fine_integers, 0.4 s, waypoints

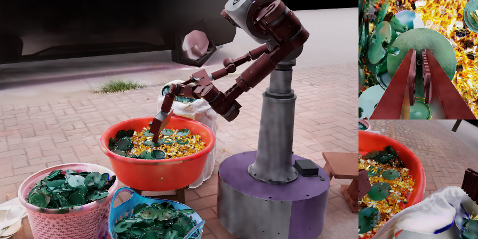R 272 -411 639, 92 0 -39, 12 -95 28, 92. L 456 -77 480, 28 -21 -94, -43 -90 7, 6. Camera 541 1834 1284, -10 -93 -34, -99 11 0
27232,-41148,63850,24610,3823,16301,9200,45649,-7687,48018,28881,-6438,4906,568

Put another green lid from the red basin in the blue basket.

27232,-41148,63850,24609,3839,16292,9200,43792,6145,57287,29963,-3648,6417,0
